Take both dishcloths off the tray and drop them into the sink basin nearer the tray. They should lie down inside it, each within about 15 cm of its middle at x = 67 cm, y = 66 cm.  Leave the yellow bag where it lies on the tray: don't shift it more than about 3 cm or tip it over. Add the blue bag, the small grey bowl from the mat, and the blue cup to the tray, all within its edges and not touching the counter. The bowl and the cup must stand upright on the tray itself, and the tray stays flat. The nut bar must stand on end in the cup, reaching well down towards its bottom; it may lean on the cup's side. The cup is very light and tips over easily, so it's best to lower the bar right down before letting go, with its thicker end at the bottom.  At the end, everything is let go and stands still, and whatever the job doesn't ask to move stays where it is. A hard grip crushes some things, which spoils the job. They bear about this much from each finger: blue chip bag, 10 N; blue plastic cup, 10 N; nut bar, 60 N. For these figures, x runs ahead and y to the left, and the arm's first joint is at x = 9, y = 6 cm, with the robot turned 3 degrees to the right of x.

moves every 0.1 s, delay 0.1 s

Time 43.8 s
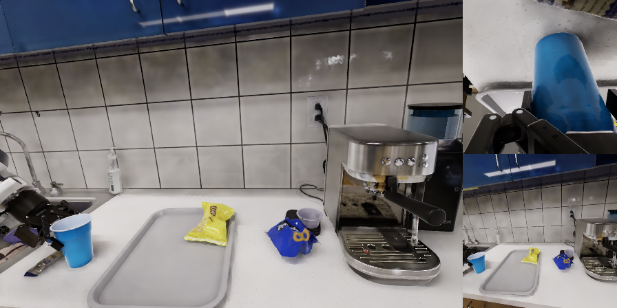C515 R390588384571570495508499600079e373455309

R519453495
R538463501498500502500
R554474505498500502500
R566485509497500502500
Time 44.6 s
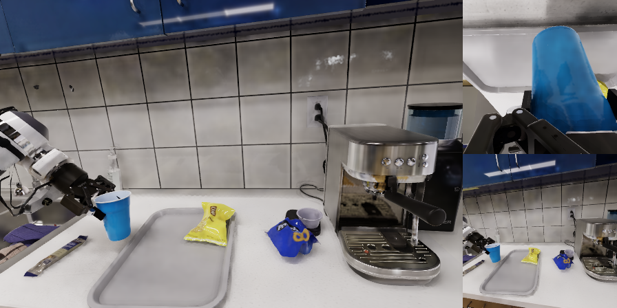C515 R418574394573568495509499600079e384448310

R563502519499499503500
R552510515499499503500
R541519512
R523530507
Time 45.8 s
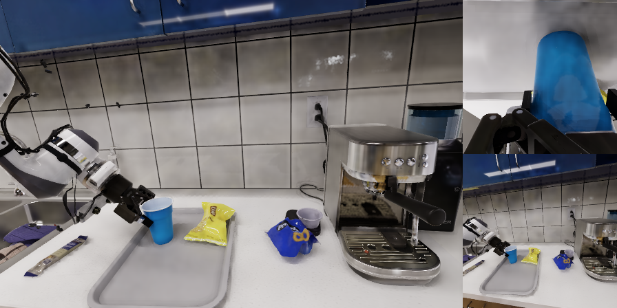C515 R441587402572569496505501600079e385457322

R496506499501503503500
R496506499501503503508
R496506498501503503508
R497505498501502503505
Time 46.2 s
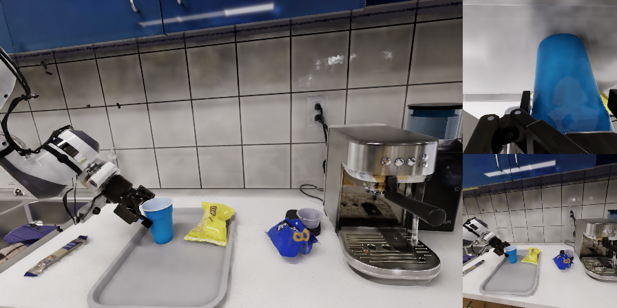C515 R440588402572569495506500600084e385457323

R498503499
hold
hold
R499499499
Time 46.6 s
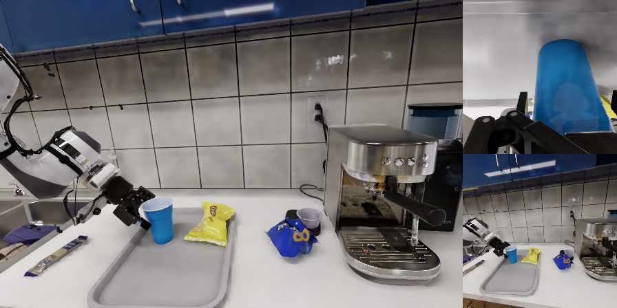C515 R440589402571571495508500600087e386457324

R499498499
R499498499
R499498499
R499498499
R499498499
R500498499
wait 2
R500500498
R501500498
R501500498
R501500498
R501500498
R501500498
hold
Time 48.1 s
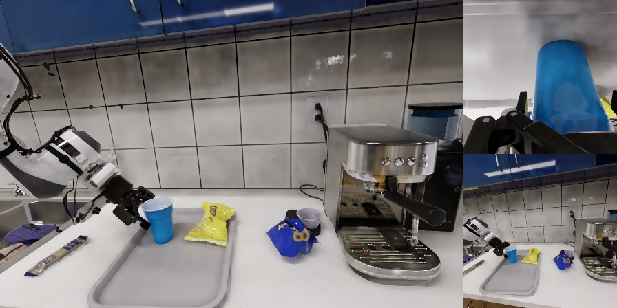C515 R440589402570571495508499600087e386457323

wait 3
R494499501
R488498501
R473497502
R460496503
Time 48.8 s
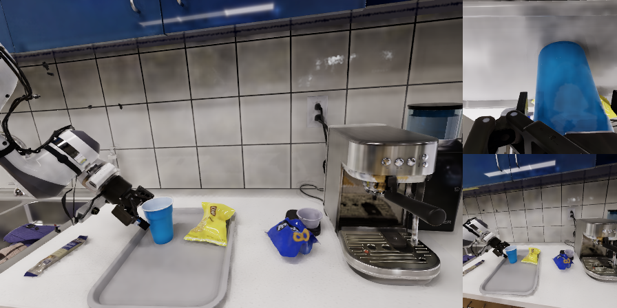C515 R438589402570571495507500600087e386457323

R450493500498496501475
R446491498497492502475
R445489491494483506479
R446487484491475509488
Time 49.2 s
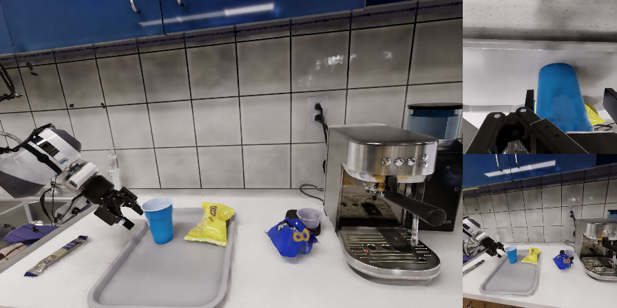C515 R424588402568573499500501600069e384454319

R448486477489468511500
R449485474489464513500
R449485471489462514500
R449486470490461515500
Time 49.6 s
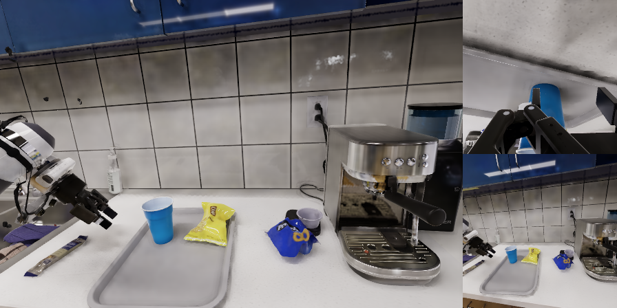C515 R406585398559580511470509595062e387447311

R448486469491461514500
R448487469491461513500
R447487469492460513500
R447488470493460512500
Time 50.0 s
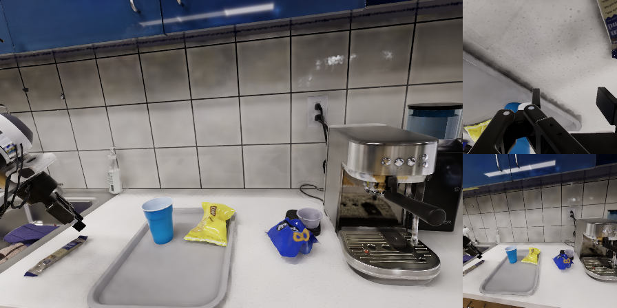C515 R389582389539589523434509575062e396438302

R452489473495463511500
R457490476496466510500
R470493483497474507500
R481495489498481505500
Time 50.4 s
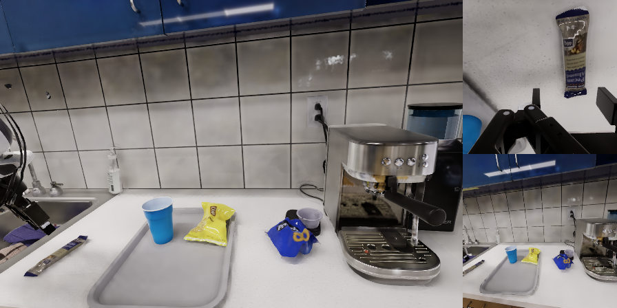C515 R372578381517594529411503545062e402434296

R492498495498489503500
R498500499499494501500
R501501501
R502502502
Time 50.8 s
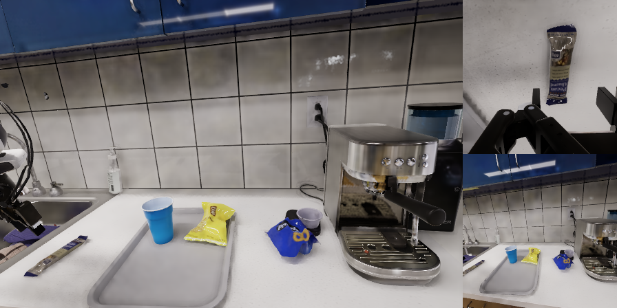C515 R368577378511595530406500534062e404433294

R502502503
R503502503
R502502503
R501502502
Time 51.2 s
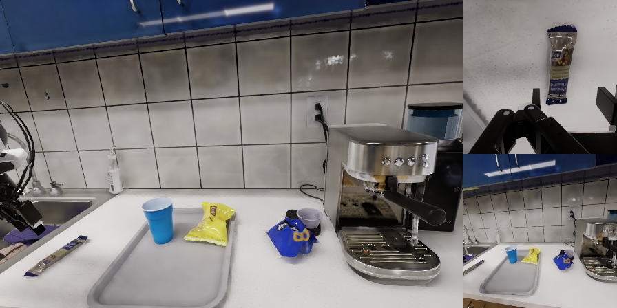C515 R369577379510595530406500533062e404433294

R500502501
R499502501
R499502501
R500502501
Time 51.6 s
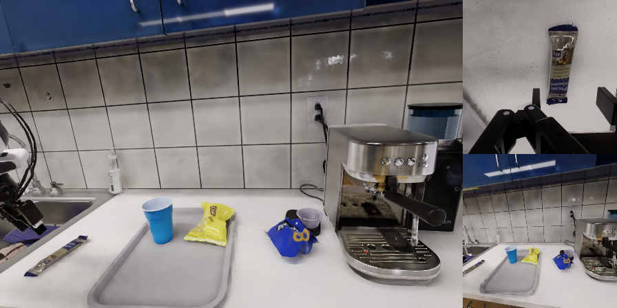C515 R369577379510595529406500533062e404433294

R500502501
R500502501
R500502501
hold
hold
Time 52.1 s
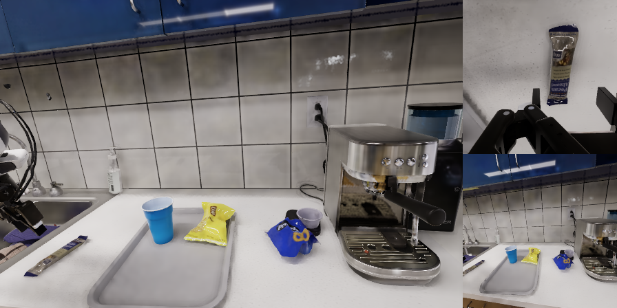C515 R369577379510595529406500533062e404433295

R500500502
R500499502
R500499502
R499499502
R499499502
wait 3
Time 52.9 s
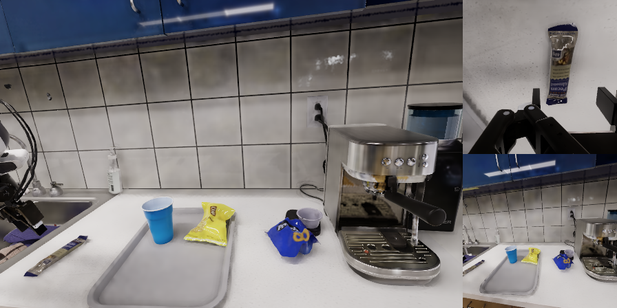C515 R369577379510595529406500533062e404433295

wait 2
R500505500
R499510499
R497523499500501500500
R496534499
R495543500
R495548501501502500500
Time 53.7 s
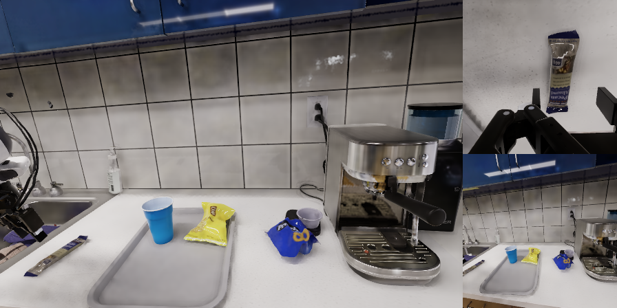C515 R368583378510595528406500533062e400436299

R496546504
R497542506
R498535507
R499529507
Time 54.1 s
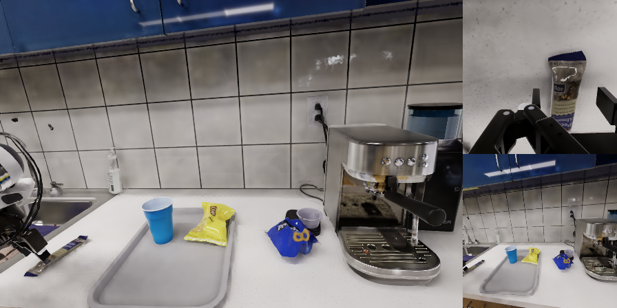C515 R367596378510596528406500534062e390443306

R500522506
R500516504
R500509503
R500503502
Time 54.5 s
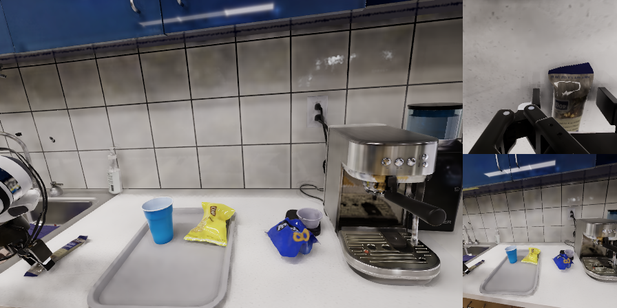C515 R367603379510595528406500534062e383448310

hold
R500498501
R500498500501501500460
R500498500501501500460
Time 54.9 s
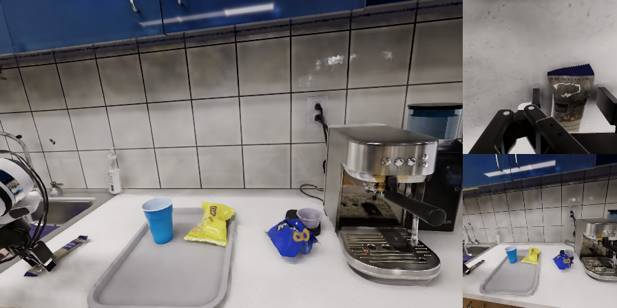C515 R367604379511595528406500534060e382449311

R501498499501501500461
R501499498500501500470
R500500497500501500479
R500501497500501500484
